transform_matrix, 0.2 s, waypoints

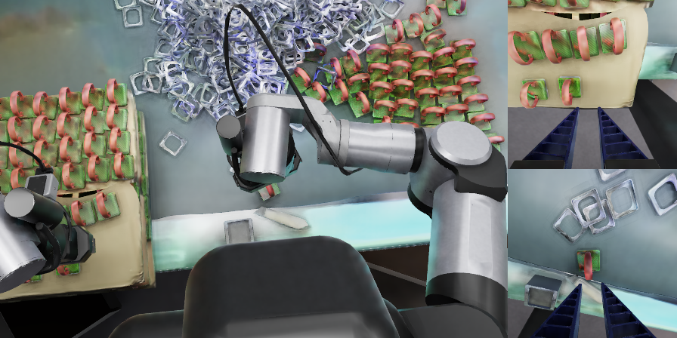R 295 -57 83, 0 -1 -100, 33 -94 1, 27. L 185 291 212, -1 0 -100, 2 -100 0, 27. Camera 131 -7 1104, 18 -2 -98, -11 -99 0
right matrix: 0.943 0.332 -0.005 0.295 0.332 -0.943 -0.007 -0.057 -0.007 0.005 -1.000 0.083; gripper: 0.027
left matrix: 1.000 0.017 -0.007 0.185 0.017 -1.000 0.001 0.291 -0.007 -0.002 -1.000 0.212; gripper: 0.027

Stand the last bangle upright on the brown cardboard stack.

right matrix: 0.949 0.316 -0.007 0.295 0.316 -0.949 -0.006 -0.073 -0.009 0.004 -1.000 0.096
left matrix: 1.000 0.000 0.002 0.200 0.000 -1.000 -0.003 0.244 0.002 0.003 -1.000 0.212
